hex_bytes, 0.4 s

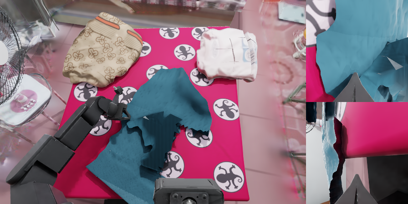R 84 861 -19, -75 45 49, 47 88 -9, 0. L -116 813 347, 61 79 2, 77 -58 -27, 0. Camera 849, -1 89 46, 100 1 0

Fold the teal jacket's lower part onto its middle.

800800800800800800FFF7AF78085A7DB802816FFF
